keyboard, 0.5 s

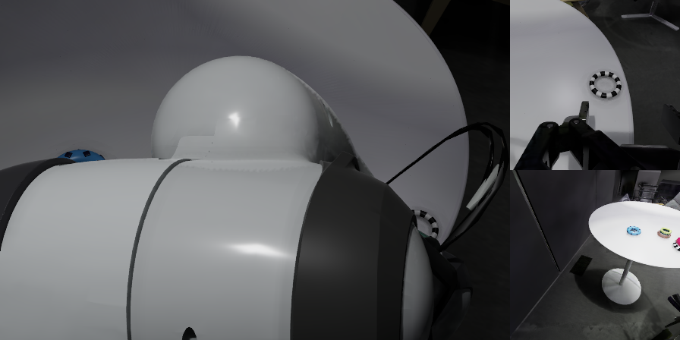R 185 858 489, 51 58 64, 79 -1 -61, 80. Camera 950, 0 81 58, 100 0 0

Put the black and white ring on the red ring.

> d13 f37 w20
